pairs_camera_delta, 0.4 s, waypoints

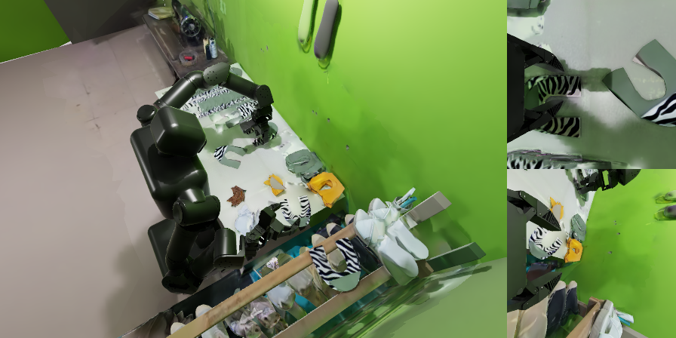R 151 171 1041, 68 -40 62, 72 52 -46, 89. L 45 -175 1507, 0 50 86, -49 -75 44, 66. Camera 1225, 0 -51 -86

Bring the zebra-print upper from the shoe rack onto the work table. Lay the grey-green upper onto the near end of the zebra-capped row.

R: position x=-41 y=+36 z=-90 rotation rx=-25.9 ry=+1.3 rz=-9.4 grip=-19 | L: position x=-23 y=-5 z=-43 rotation rx=+0.0 ry=+2.5 rz=+4.7 grip=+2
